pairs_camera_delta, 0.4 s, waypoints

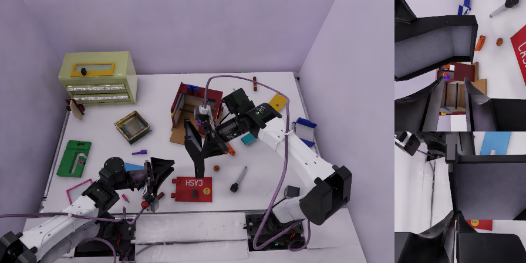R 17 73 781, -85 46 27, -7 -60 79, 4. L -89 122 833, 98 -7 21, -8 78 62, 28. Camera 958, 1 -51 -86

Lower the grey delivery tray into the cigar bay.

R: position x=-20 y=-7 z=-38 rotation rx=+0.9 ry=-10.4 rz=+0.3 grip=-4 | L: position x=+0 y=+0 z=+0 grip=+1
